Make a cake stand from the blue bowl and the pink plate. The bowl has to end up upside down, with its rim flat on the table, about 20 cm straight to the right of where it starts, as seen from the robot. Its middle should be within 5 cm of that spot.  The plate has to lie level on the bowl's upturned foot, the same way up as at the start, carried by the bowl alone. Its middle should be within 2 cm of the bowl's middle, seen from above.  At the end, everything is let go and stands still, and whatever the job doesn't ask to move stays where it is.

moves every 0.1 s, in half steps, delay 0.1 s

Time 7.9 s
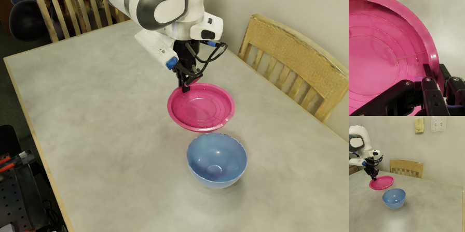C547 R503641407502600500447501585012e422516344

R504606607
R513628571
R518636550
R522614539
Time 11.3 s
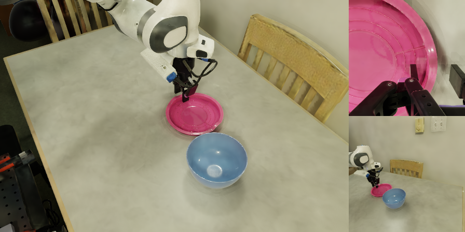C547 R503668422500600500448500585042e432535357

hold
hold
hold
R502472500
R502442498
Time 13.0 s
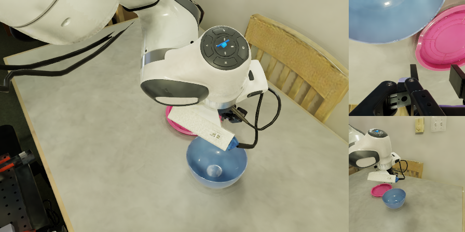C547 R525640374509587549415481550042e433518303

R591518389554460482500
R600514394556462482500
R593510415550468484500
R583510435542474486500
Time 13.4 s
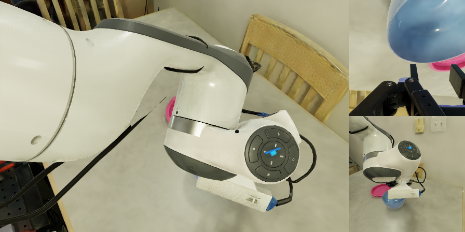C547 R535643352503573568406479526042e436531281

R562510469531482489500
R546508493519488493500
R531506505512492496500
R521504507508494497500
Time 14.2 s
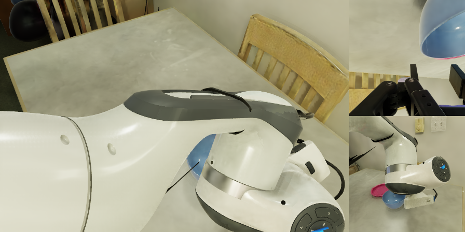C547 R541643348500563578403480517042e439543274

R513508494
R507504495
R501502496
hold
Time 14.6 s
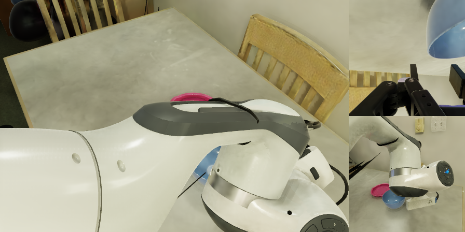C547 R543644348501562579403480516042e440545274

R495498497
R495498497
R495498497
R495498497
R495498497
R495496497
R496498499
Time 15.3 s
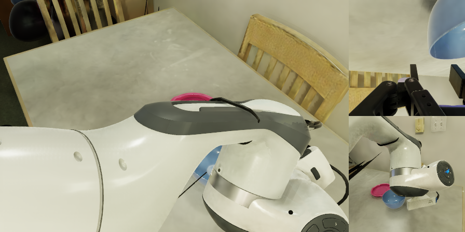C547 R543644348501562578403481516042e440545274

R494498501
R494500501
R494500501
R494500501
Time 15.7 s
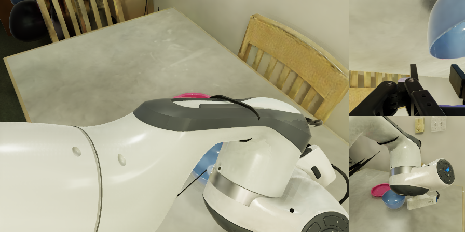C547 R543644347501563578403481516042e440545274

hold
hold
hold
hold
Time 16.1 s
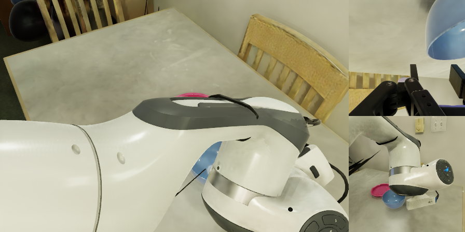C547 R542644348500563577403481516042e440544274

hold
R499516508500500500500
R498528514
R498534516
R503536520500498498500
R509536523
R513536522
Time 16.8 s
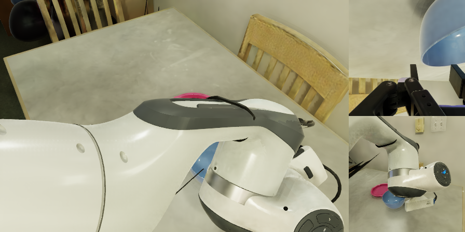C547 R539647349498564577403479515042e441545275

R515536520
R517534518503500493500
R518534515503500493500
R520536511503500493500
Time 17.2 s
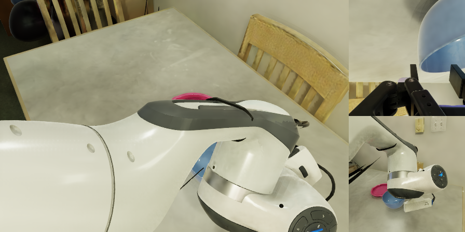C547 R539650351497564577403478514042e442546275

R522534511501500494500
R524528509501500492500
R526522508501500492500
R526516508501500492460
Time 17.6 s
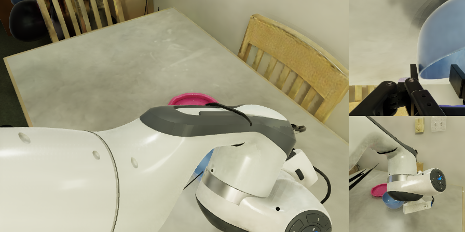C547 R538652351497564577404478514042e442547275

R526516508501500492460
R526516508501500492461
R521514507501500494471
R515512506501500496480
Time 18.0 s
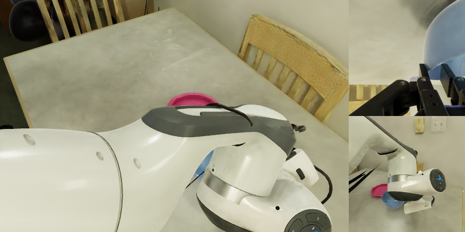C547 R540653352498564577403480514011e443548276

R509506503502500498489
R504502501
hold
hold
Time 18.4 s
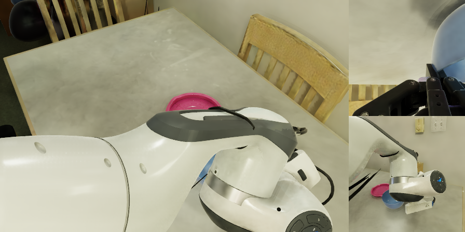C547 R541654352499564577403481514004e444550276

hold
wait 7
R504484489486502504497
R509470478471502506497
R516460461449502510497
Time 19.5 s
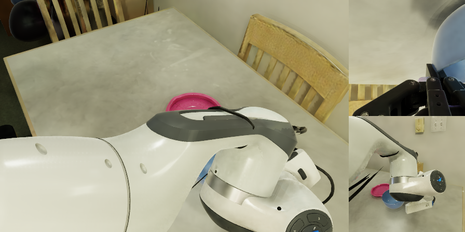C547 R542654352499565576403482514004e444549278

R521450450431502512497
R522446444419498510497
R520444442414496509497
R519446439415492502497
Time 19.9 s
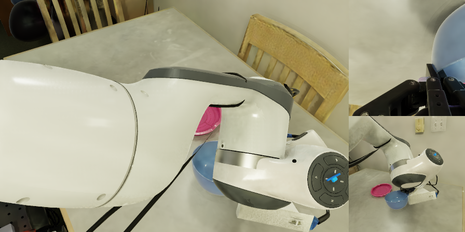C547 R546652346495586551403485517004e445541289

R518452433417492498497
R518456429422490491497
R518458429425490485497
R518456431428488476497
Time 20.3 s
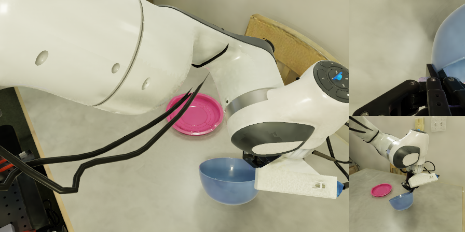C547 R549650340497598518401495512003e446535302

R518452433431488470497
R517450439434490461497
R512450442439490457497
R506448445442492452497
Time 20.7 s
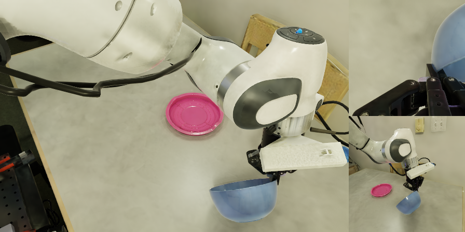C547 R554649332512598484401512499003e444531314

R502444447446492447497
R500440447449494445497
R499436452453496442497
R499438454457498440497
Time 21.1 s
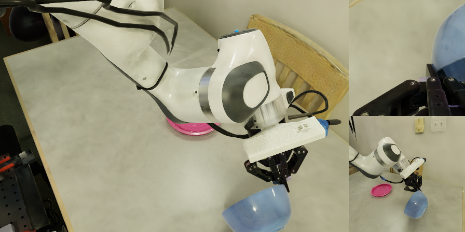C547 R558647326542579456409537480003e440528326

R502442457459500439497
R504450459460500437497
R510458458460502435497
R516470459460506433497
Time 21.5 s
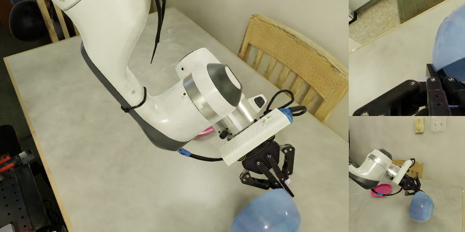C547 R558644321561556444421552466003e438528336

R521480463459506431497
R524490468462506433497
R524498472466504436497
R527506476473504441497
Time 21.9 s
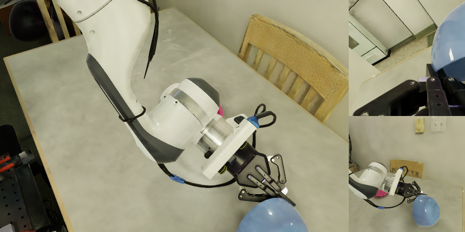C547 R558646316573520434439562451003e439539348

R529510477478502449497
R528502484488502461497
R525494490498500472497
R520492499508506485514
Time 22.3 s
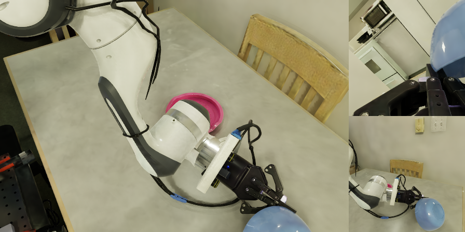C547 R560649314575499433449564442004e442551354

R515492506517510491505
R512498512524518498518
R513500518527526506515
R517500518530532512526
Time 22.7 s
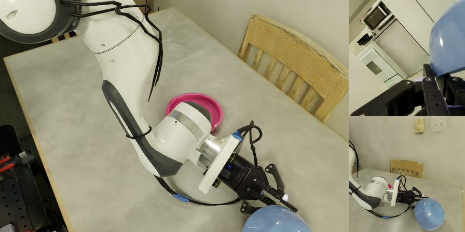C547 R560652317572503431446566448020e443554354

R520500515533534515517
R524500509533536515531
R525502502535536515524
R520508499535534515520
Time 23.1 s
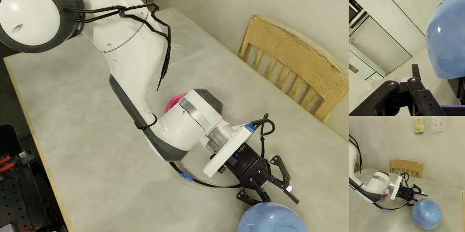C547 R562656320560519422433566465046e445555351

R516516498534534513512
R512520496532530511500
R510520499528528510500
R508514501523524507500
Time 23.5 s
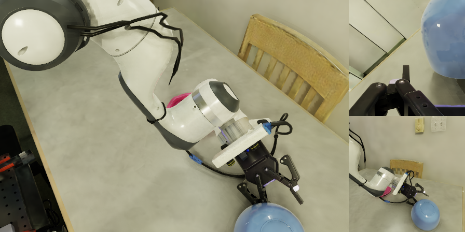C547 R562659320549533419425564481058e447556347

R507508505519520503500
R500498516514516500500
R494490525510512499500
R487482534506510497500
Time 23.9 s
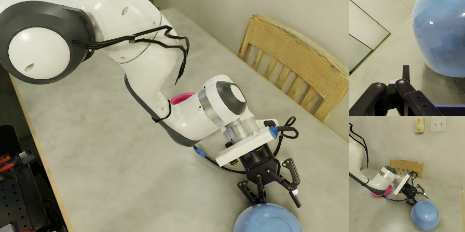C547 R562664322543541419422562490058e449558345

R482478541504510497500
R473472549504510497500
R468466557504512497500
R461440564504512497500
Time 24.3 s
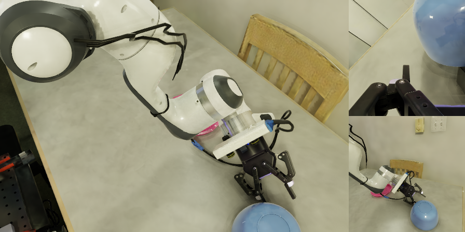C547 R560664328543542420422562490058e448558347

R456414571503512495500
R457390565501512496500
R454374557502510498500
R455386539502510500500
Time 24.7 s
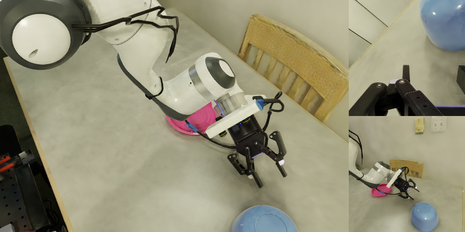C547 R557658340543542420423563491058e445556351

R457404521502510500500
R462430502502512500500
R468450491502512500500
R472462486500512500500
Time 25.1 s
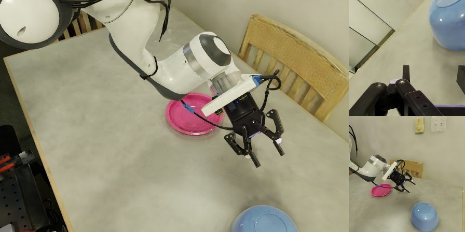C547 R554649346543542420423563491058e442549352

R474464486500510500500
R476464485502510500500
R478464487502510498500
R480464491502508498500
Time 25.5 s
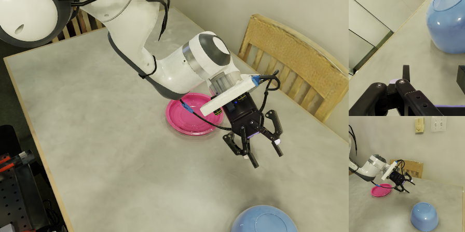C547 R553648345541542419422563493058e441548352

R485474494502506498500
R490486498
R494498499
R500506500
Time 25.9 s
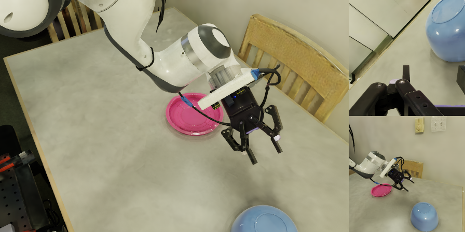C547 R551643344539542418422563495058e440544352

R502508500
R504506501
R507504503
R507504503
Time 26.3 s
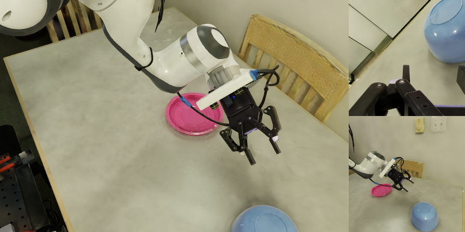C547 R550644344539542418422563495058e440544352

R507504503
R507504503
R507504503
R506504501
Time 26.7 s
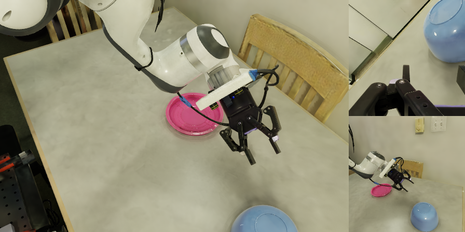C547 R550644344539542418423563496058e440544352

R508502501
R508502501
R508500501
R506500501
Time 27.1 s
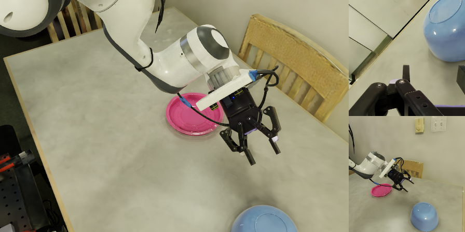C547 R551644344539542418423563496058e440544352

R504498499
hold
hold
hold
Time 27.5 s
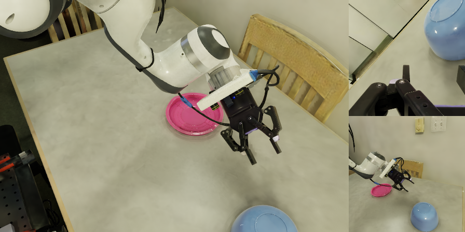C547 R551644345539543419423564496058e440545352

R483500525510506502500
R465504552523512503500
R437508594541522506496
R413506624556530508500
R400502642564536509494
R394496645568538508500
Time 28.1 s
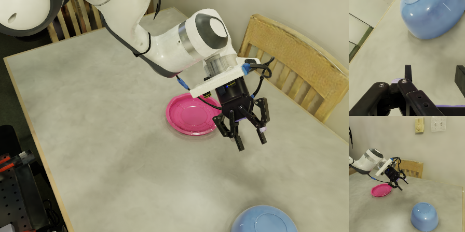C547 R542648361529561427422560519054e439543353

R394496641568538508495
R393498639568538508500
R394502641570538508495
R392506641572538508500
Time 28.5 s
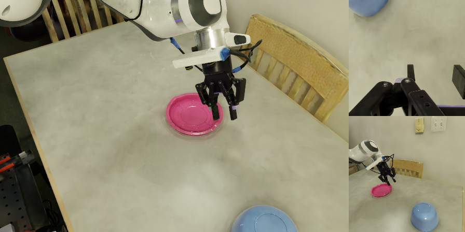C547 R528648384514584447427545552048e437537351

R389506640572538508495
R387504638572538506500
R392522627565536504500
R394538615557532506500
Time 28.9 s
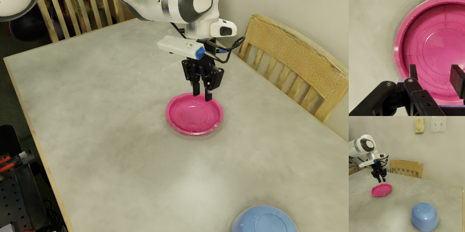C547 R516651405504596474436523574043e436533348

R410548586545526505500
R427552563535520505500
R452532533523514503500
R472514516514508502500
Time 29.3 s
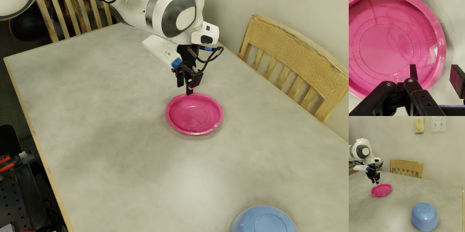C547 R504660420500600496446504584043e436532347

R483500507508506501500
R486492504508504501500
R486492504506504501500
R486492504506504501500
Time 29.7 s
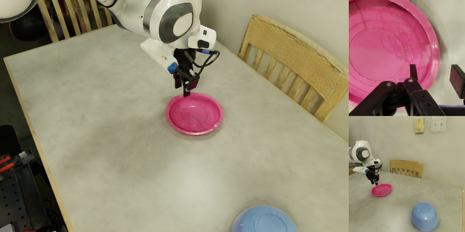C547 R504660420500600498447502585043e437532347

R488492500
R490492498
R493492495
R495492497
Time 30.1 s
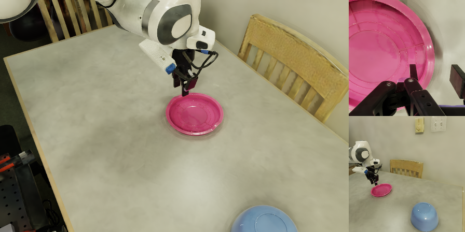C547 R503660421500600500448500586043e436532346

R498494498
hold
hold
hold
